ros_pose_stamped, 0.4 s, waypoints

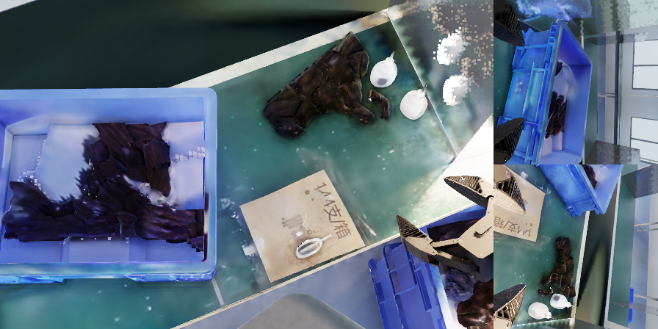R 274 -333 210, 80 22 -56, 25 -97 -1, 92. L 259 232 190, 95 -12 -29, -12 -99 3, 92. Camera 134 2 1101, 30 -12 -95, -38 -93 0
right_pose: {position: {x: 0.2735, y: -0.3335, z: 0.2102}, orientation: {x: -0.875, y: -0.110, z: -0.467, w: 0.066}}
right_gripper: {position: 0.0924}
left_pose: {position: {x: 0.2586, y: 0.2321, z: 0.1903}, orientation: {x: 0.802, y: -0.039, z: 0.594, w: 0.047}}
left_gripper: {position: 0.0924}

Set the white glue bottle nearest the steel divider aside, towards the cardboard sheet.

right_pose: {position: {x: 0.2959, y: -0.3381, z: 0.1977}, orientation: {x: -0.883, y: -0.093, z: -0.456, w: 0.059}}
